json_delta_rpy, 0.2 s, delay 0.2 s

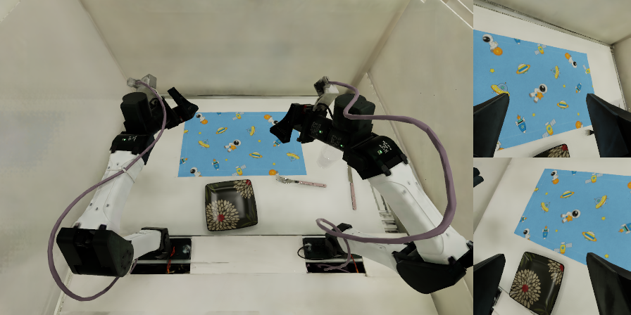R 284 -106 353, 74 56 -37, 42 -81 -40, 94. L 392 213 302, 89 -34 -30, -12 -81 58, 95. Camera -111 43 853, 50 -1 -86, -1 -100 0

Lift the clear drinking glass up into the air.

{"right": {"position": {"x": 6.2, "y": -18.1, "z": -15.7}, "rotation": {"roll": -3.1, "pitch": 3.1, "yaw": -0.7}, "grip": 0.46}, "left": {"position": {"x": -17.7, "y": 7.8, "z": 0.4}, "rotation": {"roll": 1.5, "pitch": 1.4, "yaw": 0.6}}}
